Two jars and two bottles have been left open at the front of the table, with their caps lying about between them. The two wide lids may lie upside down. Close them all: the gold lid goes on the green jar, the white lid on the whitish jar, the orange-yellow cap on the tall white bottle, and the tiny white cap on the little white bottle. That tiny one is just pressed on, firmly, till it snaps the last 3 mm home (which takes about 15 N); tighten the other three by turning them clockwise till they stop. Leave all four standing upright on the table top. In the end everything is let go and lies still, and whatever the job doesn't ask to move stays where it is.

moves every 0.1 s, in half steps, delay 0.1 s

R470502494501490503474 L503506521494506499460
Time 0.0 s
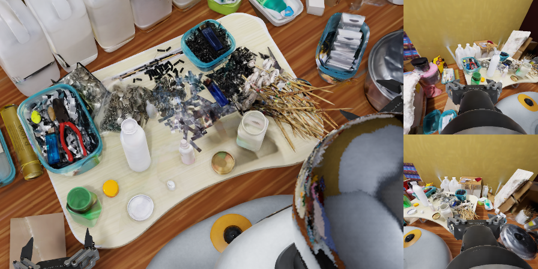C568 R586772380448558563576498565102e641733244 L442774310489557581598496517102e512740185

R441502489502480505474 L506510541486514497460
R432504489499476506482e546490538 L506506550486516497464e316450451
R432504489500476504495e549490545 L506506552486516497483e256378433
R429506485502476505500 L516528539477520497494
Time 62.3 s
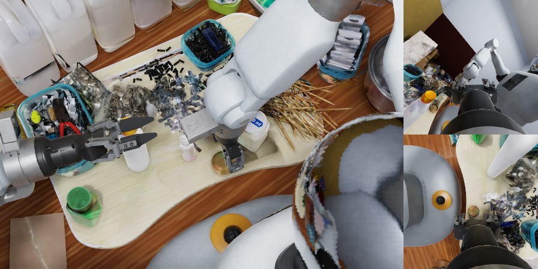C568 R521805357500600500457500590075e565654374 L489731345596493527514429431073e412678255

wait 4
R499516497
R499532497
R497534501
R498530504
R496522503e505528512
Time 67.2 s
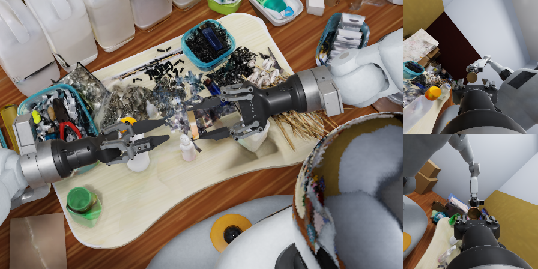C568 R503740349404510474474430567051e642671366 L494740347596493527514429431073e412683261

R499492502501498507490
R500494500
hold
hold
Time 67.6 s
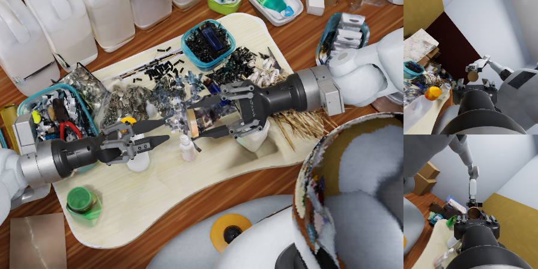C568 R503739349404508473476429567051e642672367 L494740347596493527514429431073e412683261

hold
L521498506
L542496510
L548492506
L542492505
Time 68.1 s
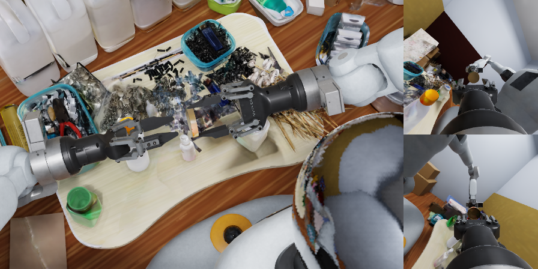C568 R503739349404507473476429567051e642672367 L500739349596494527515429431073e412683263

L531496504
L524496501
Re509512495 L513498500
Re510512494 L509498500499500497500
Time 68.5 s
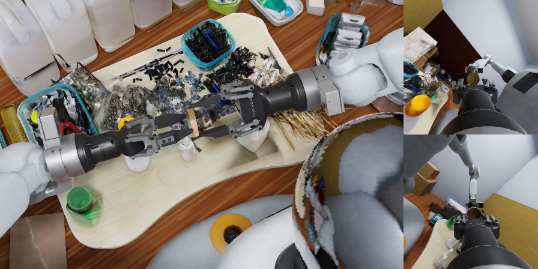C568 R503739349404508473476429566051e642673367 L505738350596493527515429431073e413683264

L504500500499498497460
L503502499500500500460e501492507
L501500498500500500460e501490507
L500500500499500502460
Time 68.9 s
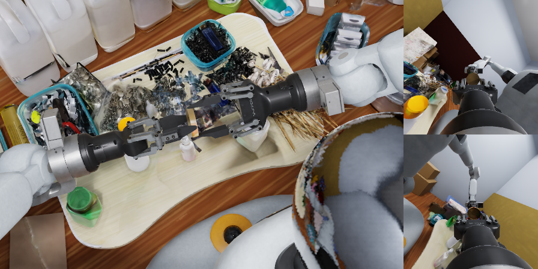C568 R503739349404507473476429567051e643674366 L506738350596492528514429431052e413683265

L500500500499500502460
L500500500500500500460
R498500499500500500521
R498500499500500500521
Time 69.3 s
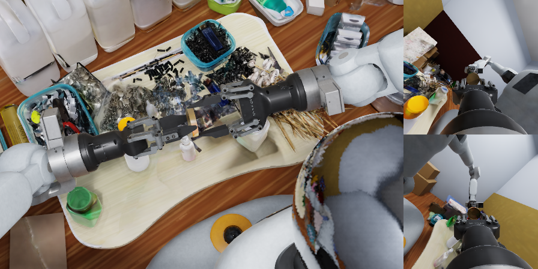C568 R503739349404507473476429567053e643674366 L506738350596493528514429431052e413682265

R500500500500500500518
R500500500498500499506
hold
hold
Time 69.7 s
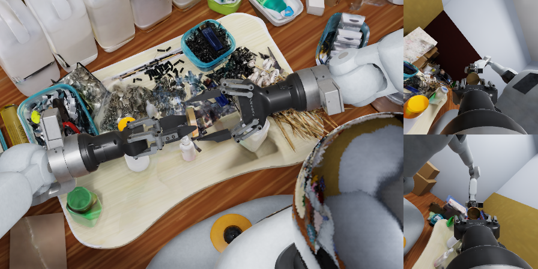C568 R503739349404508474476430567071e644674365 L506738350596493528514429431052e413682265

hold
R517504502498502499500 L481504493499500502490
R535508506496504498500 L463508489500500504490
R507528499488510496500 L453520488496498518490
R469542487483516494500e477536520 L453528486493498528490
